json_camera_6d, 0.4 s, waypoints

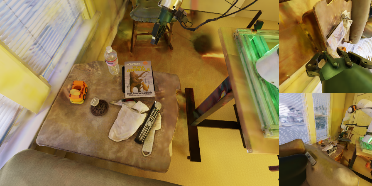R 81 -279 796, -38 82 43, -42 26 -87, 46. Camera 721, 0 -45 -89
{"arm": {"position": [0.081, -0.279, 0.796], "rotation": [0.823, 0.512, -0.247, -0.423, 0.261, -0.868], "gripper": 0.046}}

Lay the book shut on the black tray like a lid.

{"arm": {"position": [0.095, -0.279, 0.793], "rotation": [0.828, 0.499, -0.257, -0.430, 0.270, -0.861], "gripper": 0.046}}
